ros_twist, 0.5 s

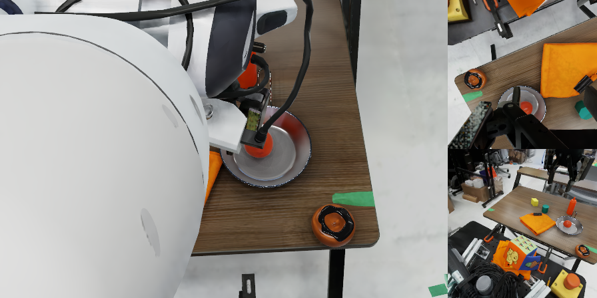R 457 -58 263, -8 0 -100, 32 95 -3, 70. Camera 88 -87 930, 47 0 -88, 1 -100 0

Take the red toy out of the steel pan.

twist: {linear: {x: 0.078, y: -0.060, z: -0.013}, angular: {x: 0.01, y: -0.08, z: -0.03}}
gripper: {position: 0.070}
